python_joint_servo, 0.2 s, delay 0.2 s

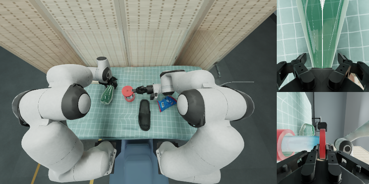R joints -6 31 8 -128 85 92 66, 457 21 157, -8 100 0, 0 0 100, 15. L joints 4 31 -4 -114 6 130 140, 546 259 33, -25 4 -97, 17 99 0, 80. Camera 150 -21 876, 38 1 -92, 1 -100 -1
right.servo_j([-0.099, 0.540, 0.138, -2.240, 1.484, 1.611, 1.153])
right.gripper.move(0.015)
left.servo_j([0.078, 0.543, -0.077, -1.984, 0.106, 2.272, 2.451])
left.gripper.move(0.080)

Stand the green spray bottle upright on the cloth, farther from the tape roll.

right.servo_j([-0.102, 0.536, 0.139, -2.244, 1.483, 1.614, 1.157])
right.gripper.move(0.066)
left.servo_j([0.077, 0.547, -0.077, -1.979, 0.105, 2.272, 2.446])
left.gripper.move(0.025)
